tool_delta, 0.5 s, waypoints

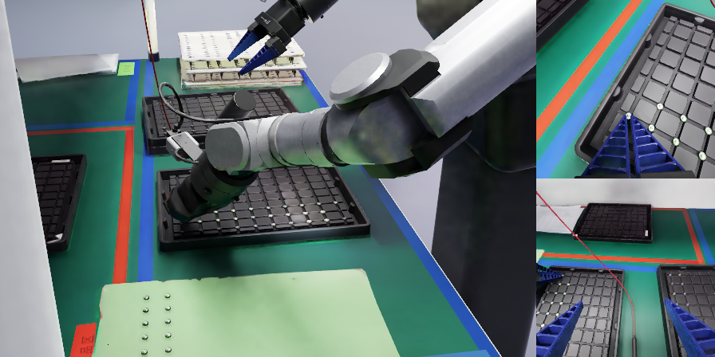R -61 386 1306, -78 58 -23, -27 2 96, 103. L -148 589 1037, -45 71 54, 77 0 64, 7. Camera 616, 0 44 90, 100 0 0

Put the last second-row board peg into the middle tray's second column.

R500500500 L499500502500500500496
